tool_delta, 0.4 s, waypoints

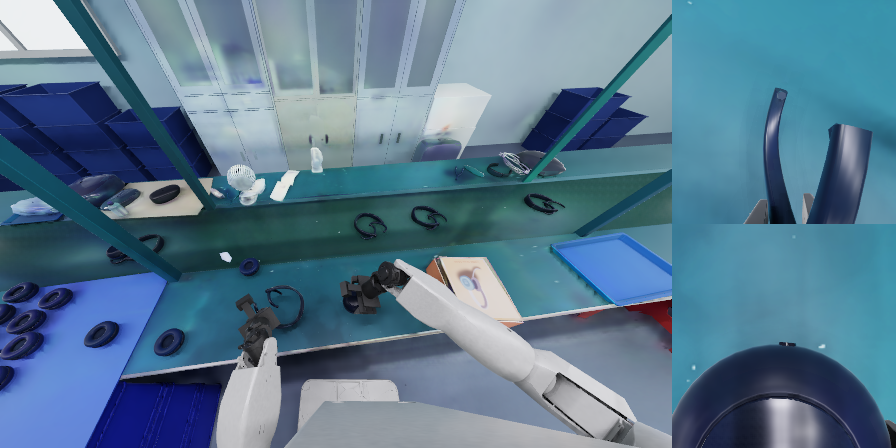R 63 691 232, -47 88 -6, -13 0 99, 80. L -269 706 185, -37 75 54, 79 -4 61, 14. Base. Camera 775, 0 76 65, 100 1 0

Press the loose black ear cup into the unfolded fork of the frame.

R500500500499499500459 L506502497499501499486 B500500500
